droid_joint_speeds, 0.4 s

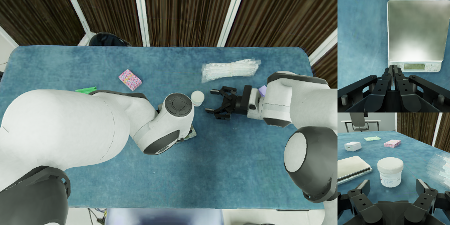R joints -10 47 1 -106 84 108 163, 610 -127 32, 20 93 -30, 98 -21 0, 80. L joints -1 21 -26 -138 23 155 -120, 426 2 35, 0 0 -100, 47 -88 0, 1. Camera 198 3 850, 39 4 -92, 11 -99 0

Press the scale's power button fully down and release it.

[0.00, -0.01, 0.00, -0.02, 0.00, 0.01, 0.00, 0.06, 0.01, -0.02, -0.01, -0.02, -0.01, 0.00, 0.01, 1.00]
